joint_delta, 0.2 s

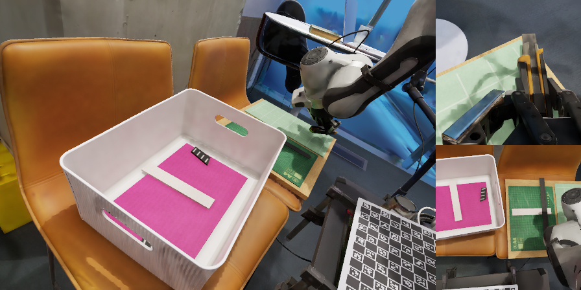R joints -14 51 -20 -99 -44 136 -55, 463 -453 75, -37 -59 -72, -87 48 6, 32. Camera 455 442 440, 33 -73 -60, -77 -57 27

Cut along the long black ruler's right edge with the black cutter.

R520566485570493477543468
